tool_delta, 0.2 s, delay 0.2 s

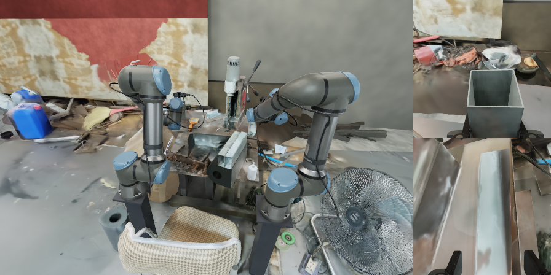R 338 677 1222, -18 84 51, 94 30 -17, 64. L -174 642 1359, 3 50 87, 100 0 -3, 38. Camera 906, 0 55 83, 100 0 0

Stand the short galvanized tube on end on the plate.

R500500500500500500501 L487500507500500500462
